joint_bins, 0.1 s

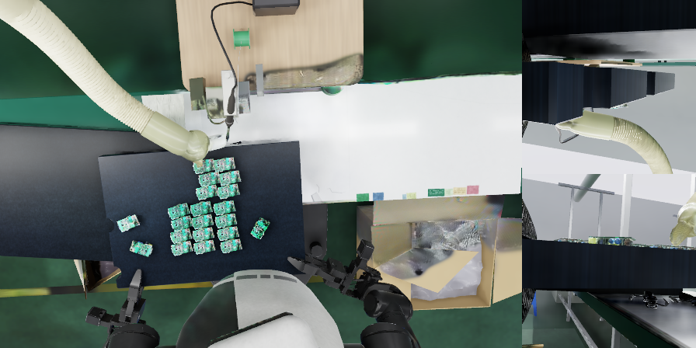R joints 47 -31 14 -88 -60 17 72, 23 -93 70, 39 92 3, 9 0 -100, 29. L joints 51 31 -18 -55 110 3 -100, -14 353 73, 96 -25 8, -8 1 100, 29. Camera 453 -4 1176, -16 0 -99, -1 -100 0

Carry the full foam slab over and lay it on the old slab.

126 128 130 126 130 131 125 0 128 125 135 130 126 133 128 0
